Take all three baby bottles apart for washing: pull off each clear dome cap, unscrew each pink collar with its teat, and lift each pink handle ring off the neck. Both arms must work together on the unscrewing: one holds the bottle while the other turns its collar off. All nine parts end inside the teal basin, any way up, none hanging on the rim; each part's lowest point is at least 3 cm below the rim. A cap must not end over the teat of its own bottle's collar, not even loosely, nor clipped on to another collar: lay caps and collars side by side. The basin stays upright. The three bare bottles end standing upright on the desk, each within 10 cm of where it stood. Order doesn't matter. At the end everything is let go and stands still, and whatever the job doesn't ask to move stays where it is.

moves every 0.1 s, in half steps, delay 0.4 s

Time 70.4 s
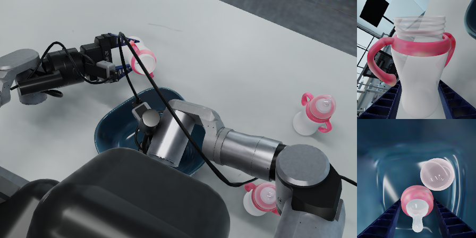C572 R486754316479596518581507558065e549657276 L475732375589530535502573432059e384672302

hold
R502472499503500501500
R505444497505500502500
R504432522520498504500
R499434545530496503500
R496444555529494504500
R493450563524494504500
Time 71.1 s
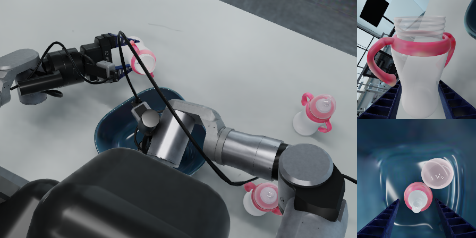C572 R486750315479596519582507557069e550655276 L475732375589530535502573432059e384672302

R496454566521498503510e505498497
R496454566521498503510e505500497
R498454565521498503506
R497450568522496505500
R494442571526496503500
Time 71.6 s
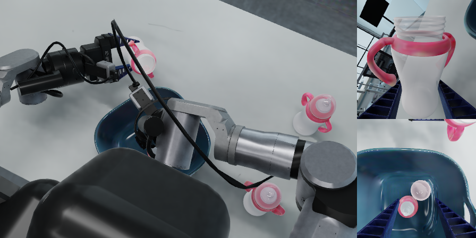C572 R485735328475588540579495561071e556649275 L475732375589530535502573432059e384672302

R496440571529496504500
R491452560527494505500
R494466552524496504500
R492488535515498504500
R492504520507500501500
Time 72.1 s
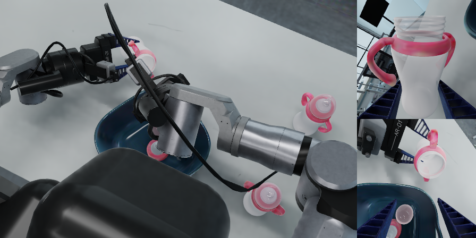C572 R483721346470577557577484562079e556647275 L475732375589530535502573432059e384672302

R496510515506500499500
R497510512505498502500e496524495
R496512511504500503500e497524495
R496508511504500500500
R495506509
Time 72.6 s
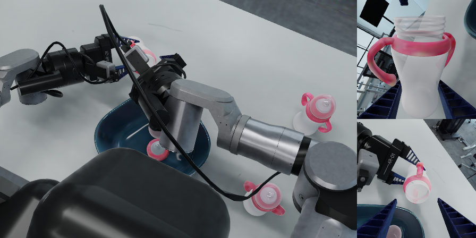C572 R481715356467566568576476561079e555649275 L475732375589530535502573432059e384672302

R499506507503500501500
R498508505
R498510505
R498510505
R500510504
